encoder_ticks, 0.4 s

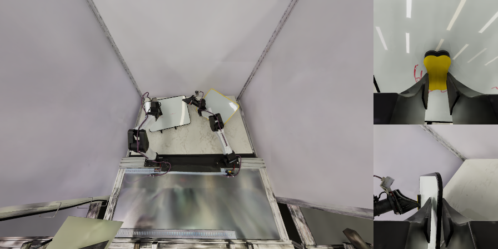R joints 21 160 123 54 -38 66, 585 68 157, 46 85 26, 59 -7 -80, 14. L joints -4 92 65 -13 -17 -13, 437 317 143, 75 24 -62, 31 -95 0, 27. Camera -165 16 949, 50 2 -86, 1 -100 -2
2291,3868,3450,2664,1614,2803,14,2004,3091,2786,1904,1854,1898,27

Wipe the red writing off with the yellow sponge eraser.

2288,3860,3435,2674,1626,2799,9,2071,3016,2651,1941,1897,1966,0
